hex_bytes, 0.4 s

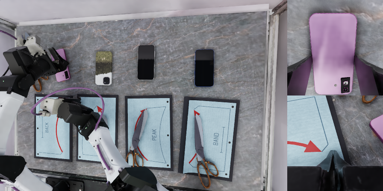R -485 656 -50, -92 31 24, 26 0 97, 0. L -521 663 122, -12 84 53, 97 0 23, 71. Camera 681, -19 98 -3, 98 19 0

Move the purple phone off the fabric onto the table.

8008087FF800800800FFF8068048018038088134D6
